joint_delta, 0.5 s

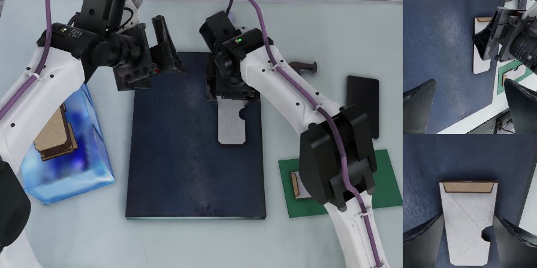R joints 31 139 121 -57 10 29, 441 -58 42, 32 -2 -95, 0 -100 2, 62. L joints -18 110 96 -41 20 -34, 421 85 176, 41 -50 -76, 3 -83 56, 84. Camera -4 2 880, 39 1 -92, 2 -100 0

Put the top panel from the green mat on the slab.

R500500505496500500492 L500500500500500500501
